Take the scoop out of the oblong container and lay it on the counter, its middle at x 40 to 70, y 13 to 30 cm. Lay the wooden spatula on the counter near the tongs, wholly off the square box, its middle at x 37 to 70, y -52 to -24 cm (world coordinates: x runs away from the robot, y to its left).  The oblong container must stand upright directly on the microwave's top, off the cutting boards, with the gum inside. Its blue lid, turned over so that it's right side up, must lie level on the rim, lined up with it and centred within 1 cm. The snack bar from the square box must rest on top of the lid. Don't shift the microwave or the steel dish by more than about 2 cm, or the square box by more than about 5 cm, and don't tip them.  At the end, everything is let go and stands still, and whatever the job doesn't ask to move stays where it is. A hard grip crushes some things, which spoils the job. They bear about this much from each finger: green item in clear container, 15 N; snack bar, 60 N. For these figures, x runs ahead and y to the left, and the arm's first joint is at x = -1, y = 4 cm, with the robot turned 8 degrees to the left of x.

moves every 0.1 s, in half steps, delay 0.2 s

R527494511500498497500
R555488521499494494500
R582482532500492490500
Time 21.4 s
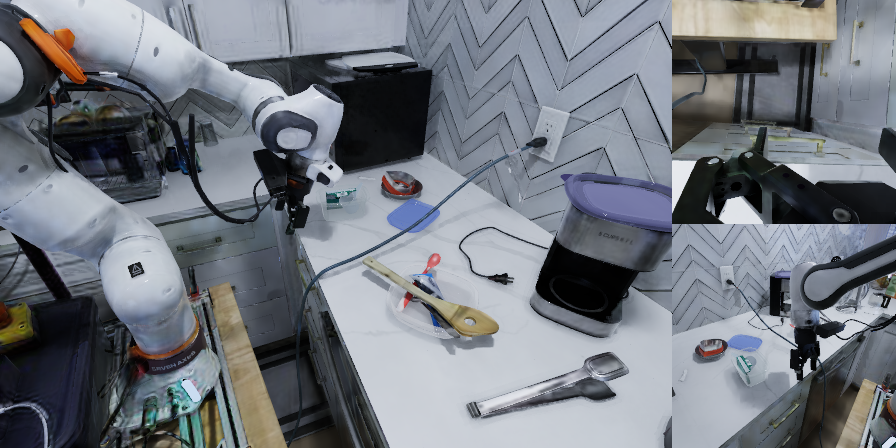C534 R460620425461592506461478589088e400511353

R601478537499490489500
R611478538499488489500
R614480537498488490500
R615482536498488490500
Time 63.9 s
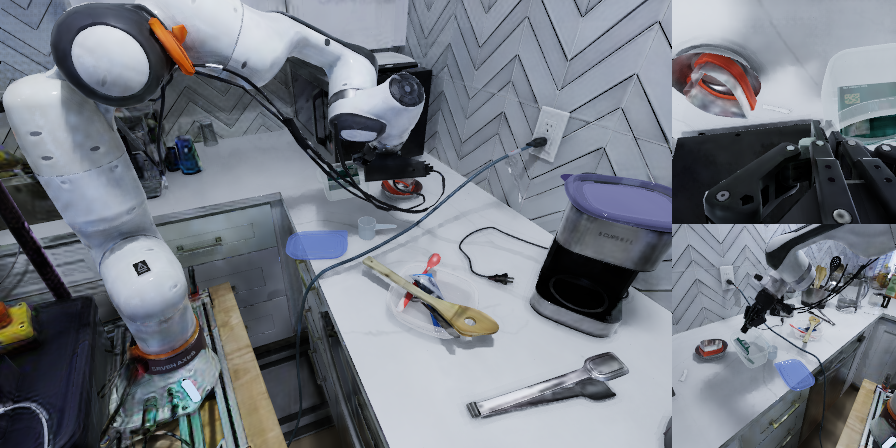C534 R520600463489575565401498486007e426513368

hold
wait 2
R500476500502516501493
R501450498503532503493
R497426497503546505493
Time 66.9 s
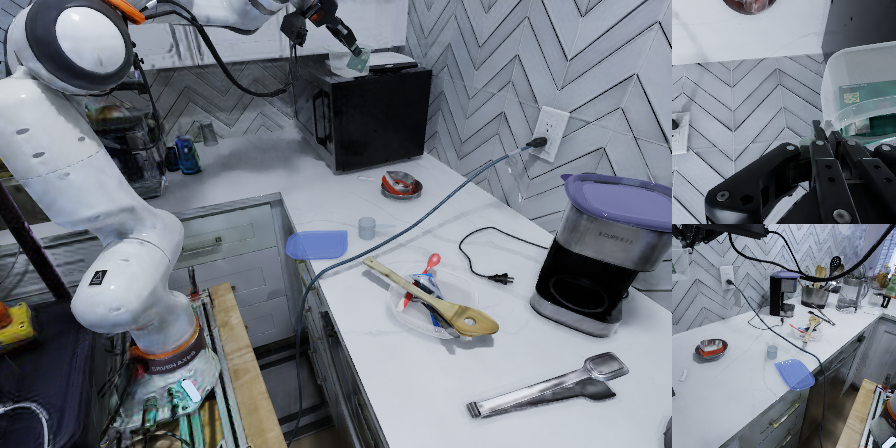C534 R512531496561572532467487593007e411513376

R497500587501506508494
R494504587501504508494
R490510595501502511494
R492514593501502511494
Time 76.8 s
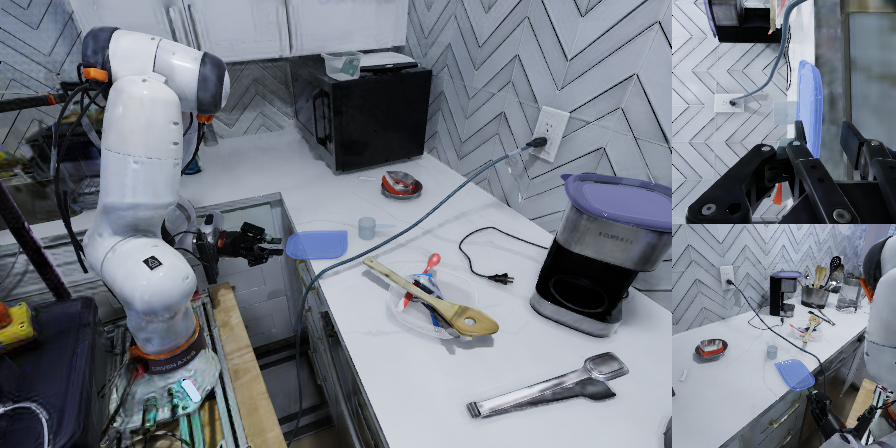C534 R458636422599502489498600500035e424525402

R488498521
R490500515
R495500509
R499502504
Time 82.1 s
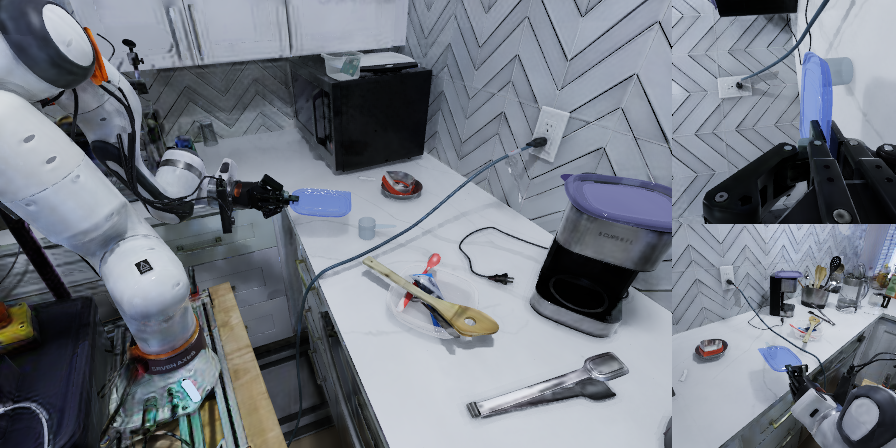C534 R470611440599513493487599509009e392513364

R496504505
R499502504
hold
hold
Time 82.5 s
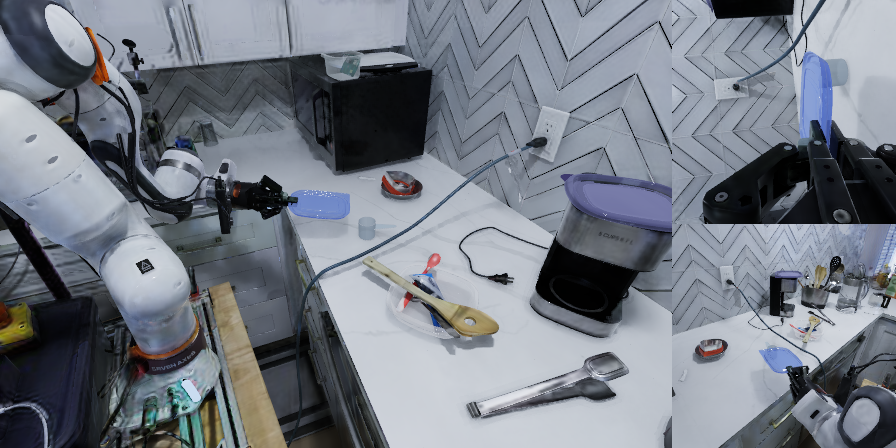C534 R469612440599515493486599509009e393512364

hold
hold
hold
hold
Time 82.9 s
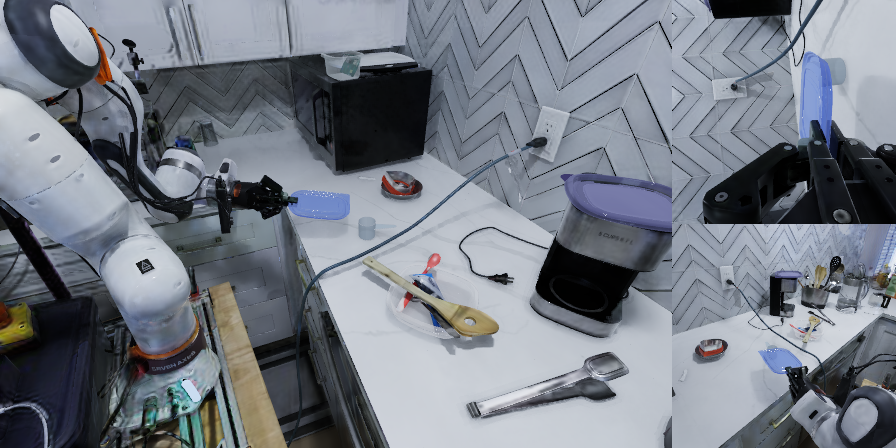C534 R469612440599515492486599509009e393512365

hold
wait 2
R509476505510500513491
R518450509519500528491
R527424514527498540491
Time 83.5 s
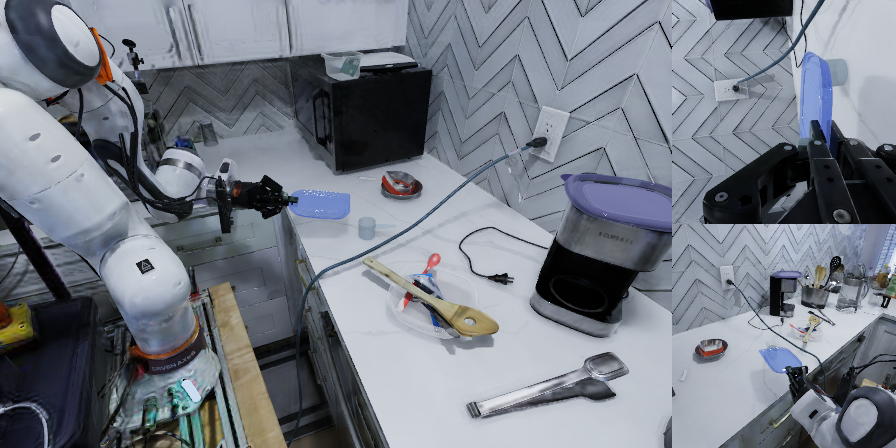C534 R469612440598515492486598510009e392513362

R530398517530496542491
R526386516533494542491
R522388515533492542491
R522396515533490542491
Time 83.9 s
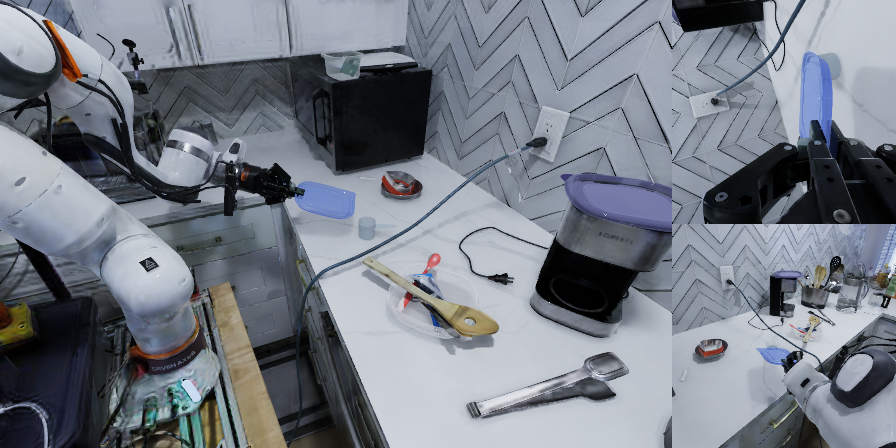C534 R475603442593537492466591525009e388514351

R525404517533490542491
R529408518535490543491
R531412519533490545491
R532412524533490545491
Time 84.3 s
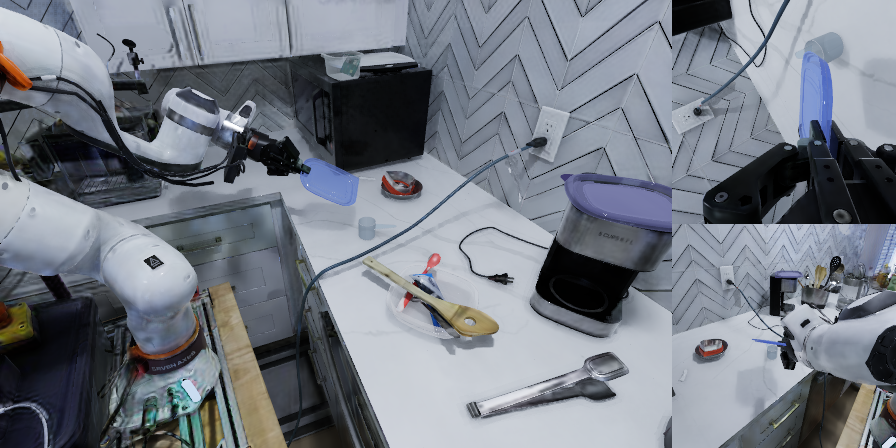C534 R479589444582557500447576539009e385517337

R534412525532490544491
R536412529533492542491
R540414530533492542491
R542414531534492540491
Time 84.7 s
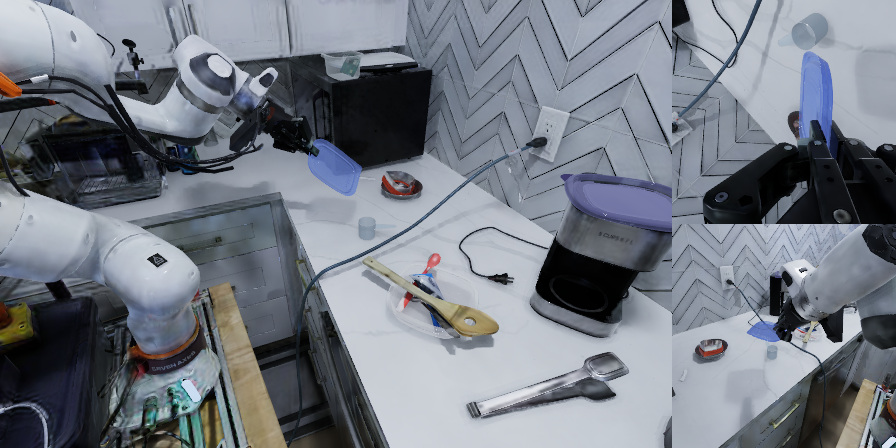C534 R485578445566574511432553550009e390518331

R545414534534492540491
R549416534534492540491
R552414534533492542491
R552414531531494541491
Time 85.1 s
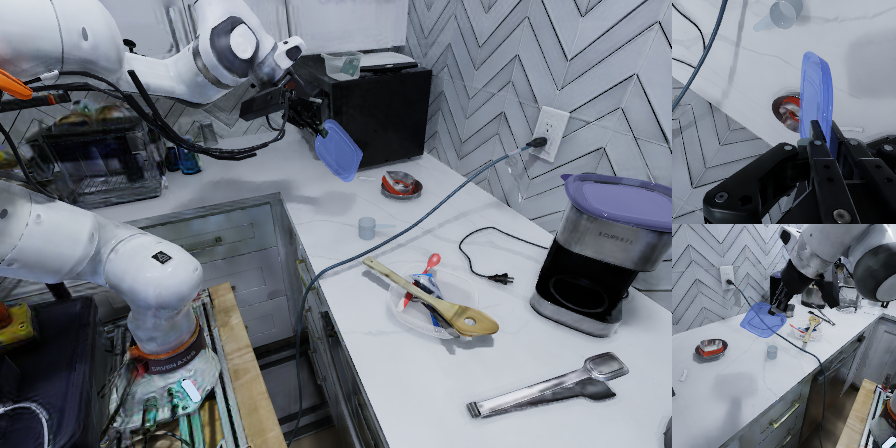C534 R491567448548584526422527557009e397517328

R553412530530494542491
R552410531531494541491
R552410534531494541491
R552410537531494541491
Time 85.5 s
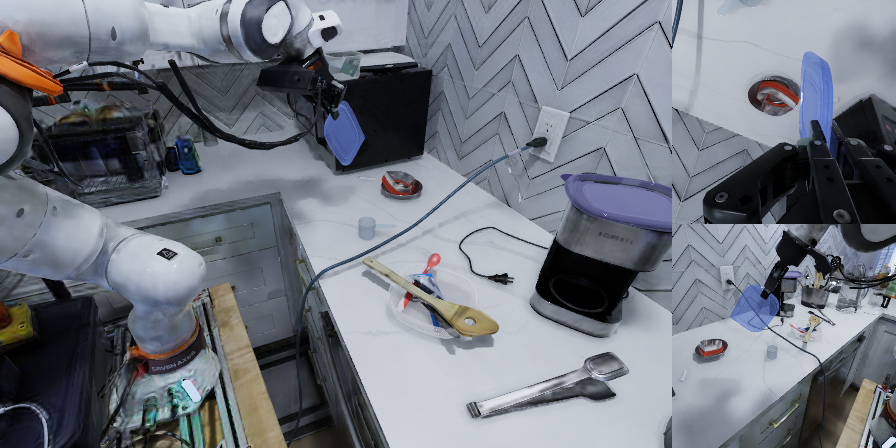C534 R497557451527587541419497559009e406516330

R551410539530496539491
R550410543531496538491
R550410546531496538491
R550412550531498538491
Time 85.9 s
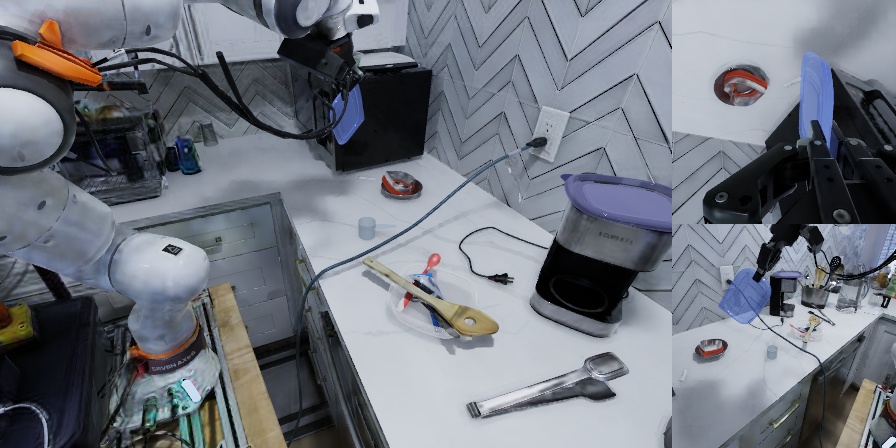C534 R502546455506583555423469555009e415514334

R550414550531498538491
R549416554531498538491
R549418557531498535491
R549420560531500535491
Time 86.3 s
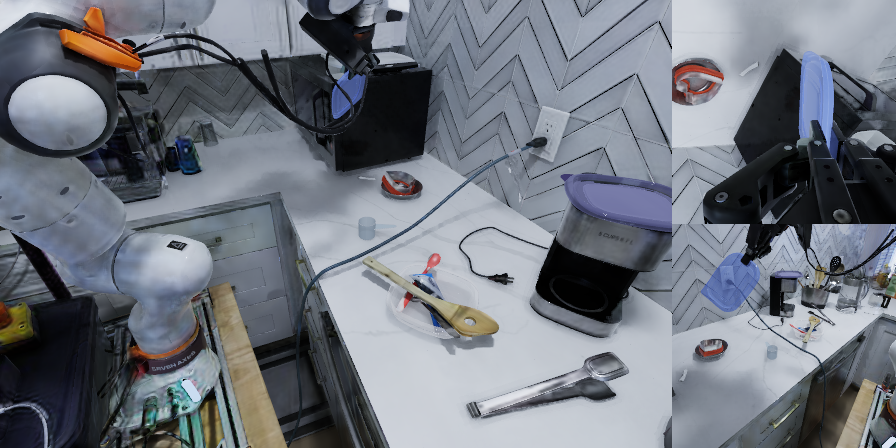C534 R506536462486572568434442547009e423513343

R548422562529502534491
R547424563529502534491
R548426564528502533491
R547436569526504531491
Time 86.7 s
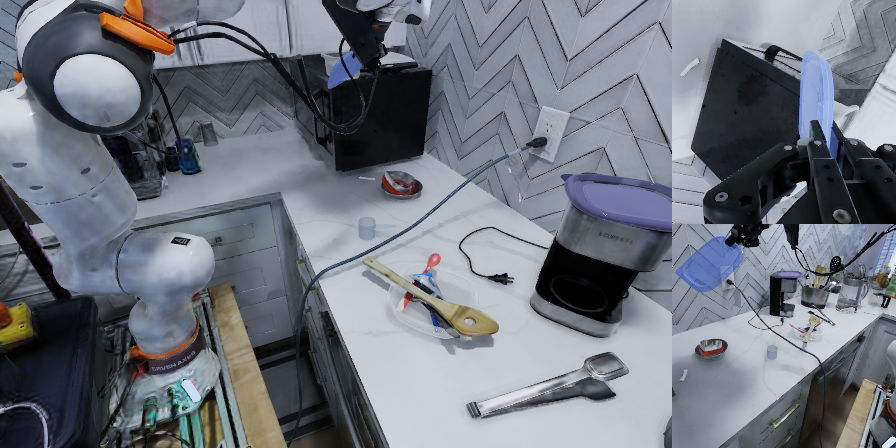C534 R509525472469553579451420535009e428513357

R549448573525504530491
R545474585521506528491
R545496588519506528491
R542508569512508523491
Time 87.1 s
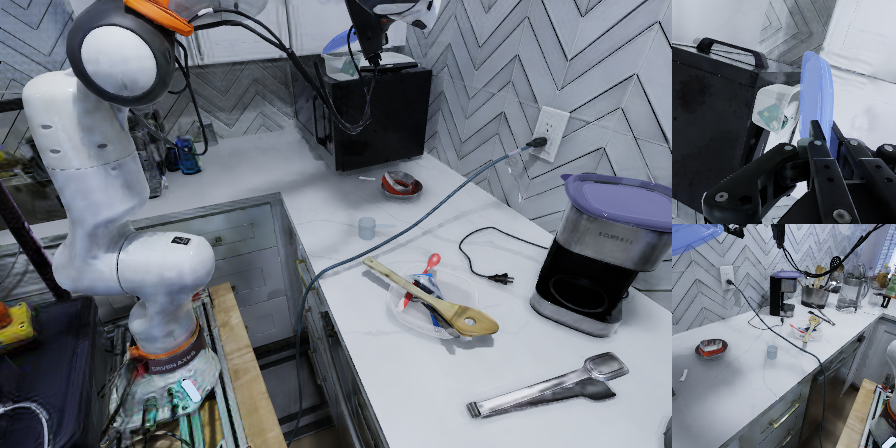C534 R510515483459531586468407519009e431515374

R536514567511508522491
R530514565511508522491
R526512570514506524491
R530508549511508519491
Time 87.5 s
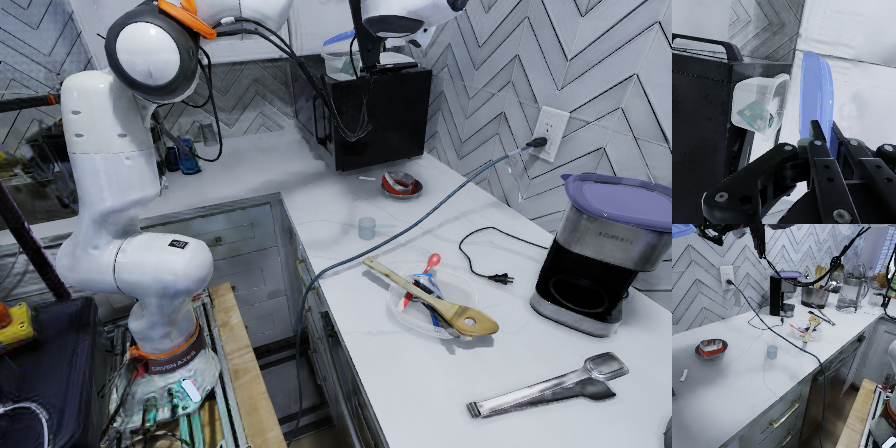C534 R511519497456520587480403512009e433519387

R531514553512508517491
R533514558513510518491
R534514566514510521491
R536512554512510517491
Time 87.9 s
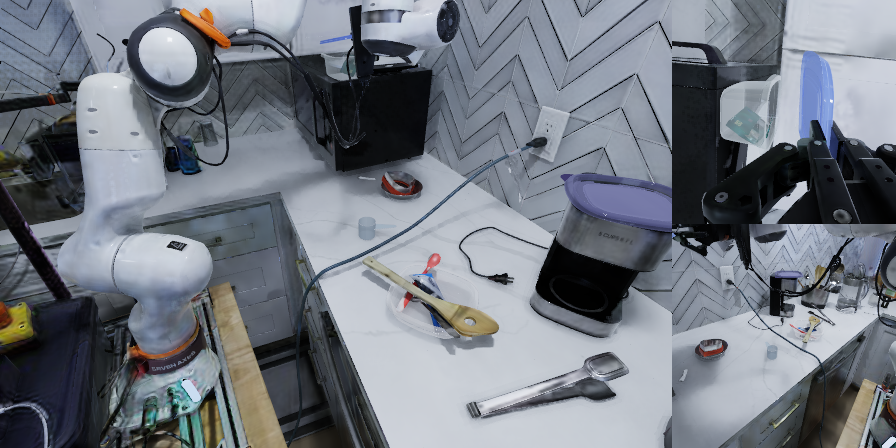C534 R509523507453510588490401506009e434523393

R535516549507510513491
R538512539504512508491
R536508532503512505491
R536504526502512504491
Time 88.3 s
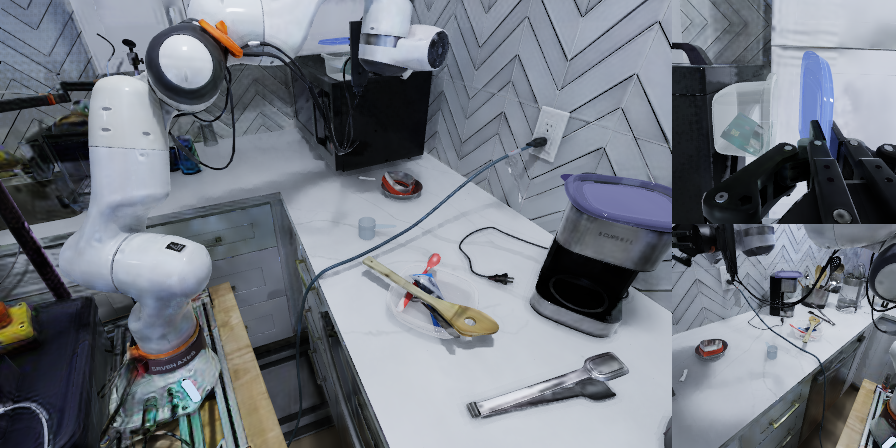C534 R508527517452502588498400501009e436526398

R538500520503510503491
R539498516503510503491
R541498513503510503491
R540498511502510501491
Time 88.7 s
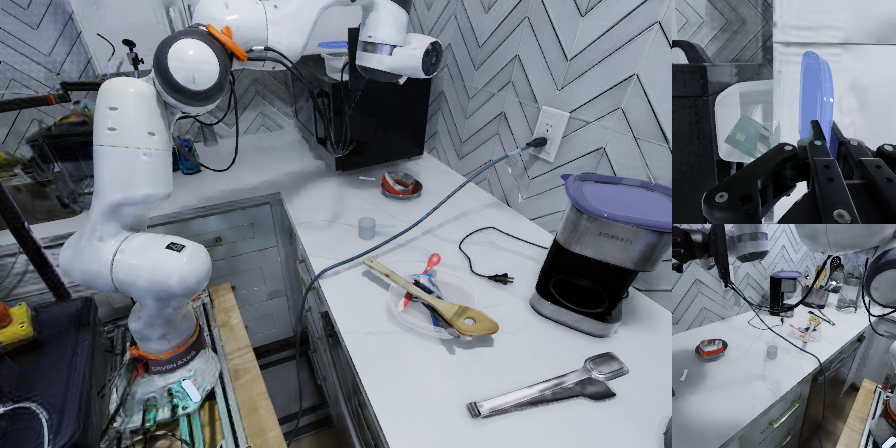C534 R507530522452500588500400500009e436527400

R540498511502512501491
R540498511502512501491
R538494507502510501491
R539492503503510500491
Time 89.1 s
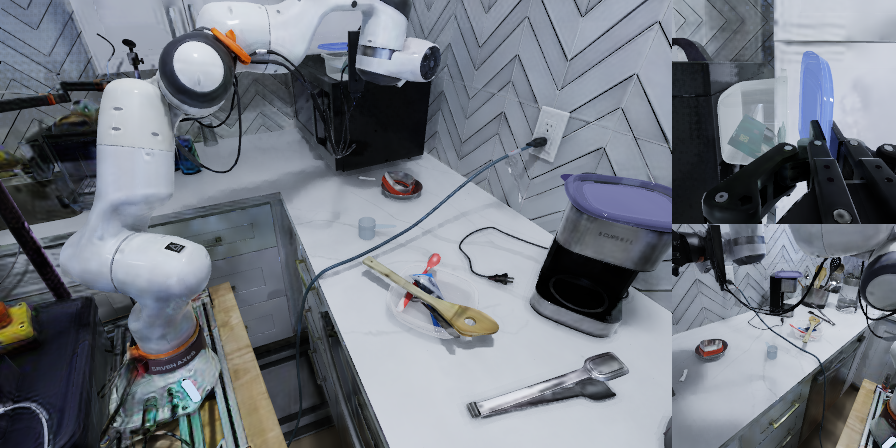C534 R507531524452500588501400500009e436529402

R541490497503510500491
R542488495503510500491
R542486493503510500491
R539486493503510500491
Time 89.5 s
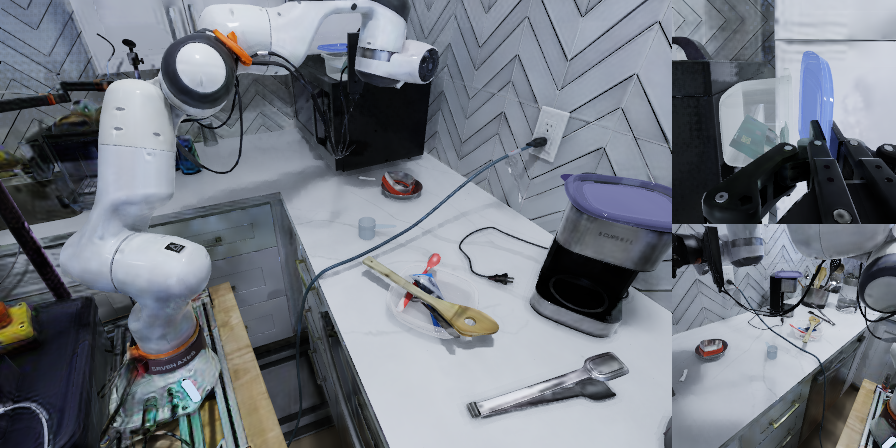C534 R507532525452499588501400500009e437529402

R533490494500510500491
R521494496500506500491
R508496499
hold
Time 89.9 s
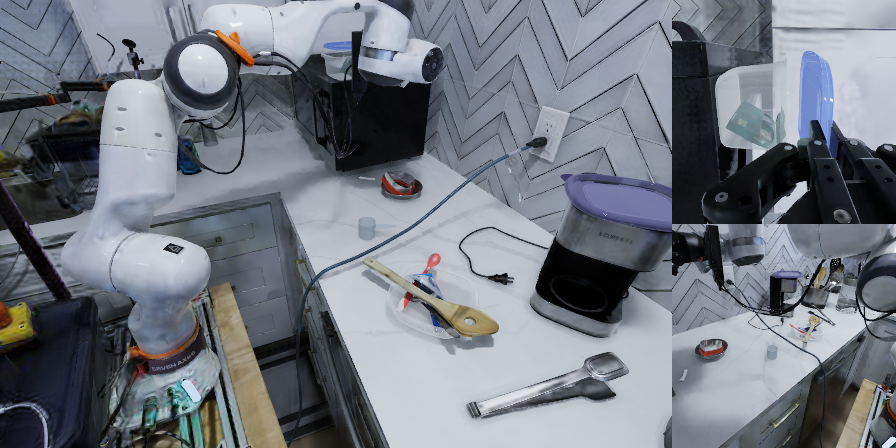C534 R512531524456499590501400499009e438529402

hold
hold
hold
hold
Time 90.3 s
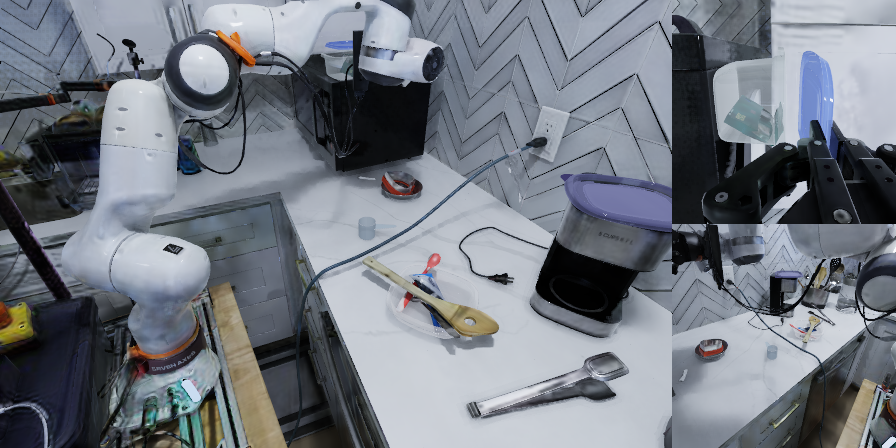C534 R513530525456499590501400499009e438529402

hold
R492510504
R487520510502498501491
R486528512
R487534510
R493534505
R497528500
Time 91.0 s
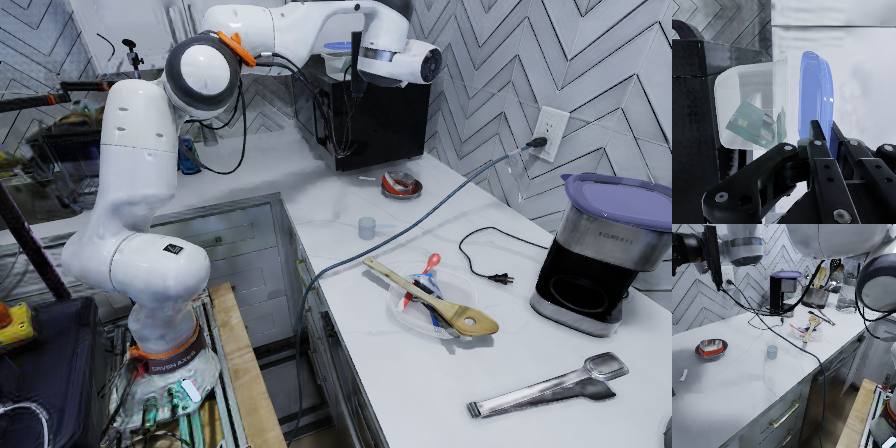C534 R511532526455498589502400499009e438530402

R498520499
R498514496
R498510496505500497521
R497510497505500497521
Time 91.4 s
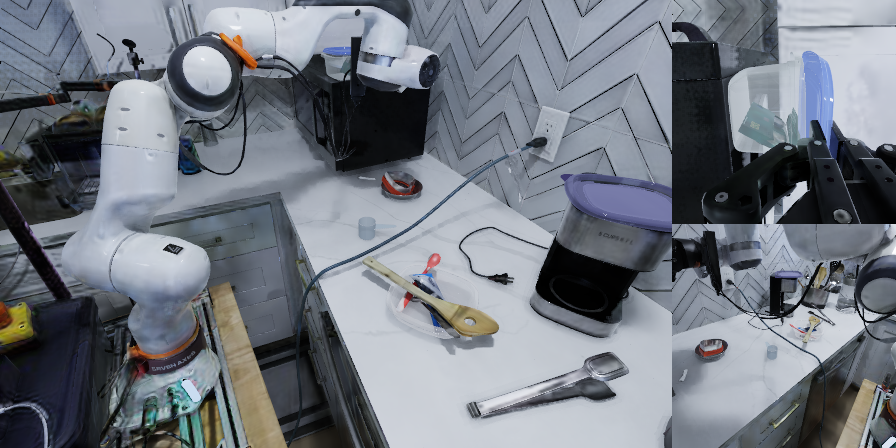C534 R511535527455499589503400500009e438530403

R498508496504500498520
R498508496504500498511
R498508496
R497504497
